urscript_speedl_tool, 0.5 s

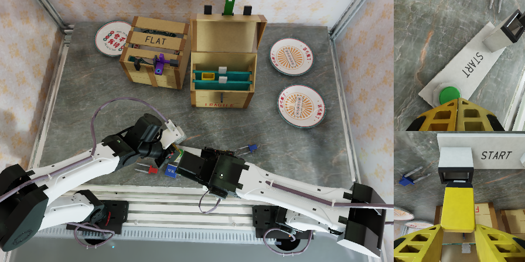R 60 709 167, 9 83 55, -98 -1 18, 33. L -73 790 190, 63 77 9, 51 -33 -79, 0. Camera 844, -1 95 32, 100 1 0

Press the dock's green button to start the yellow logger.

speedl(in_tool([0.006, 0.001, 0.010, 0.04, 0.01, -0.01]), a=5) # right
rq_move(255) # right
speedl(in_tool([0.000, 0.000, 0.000, 0.00, 0.00, 0.00]), a=5) # left
rq_move(255) # left
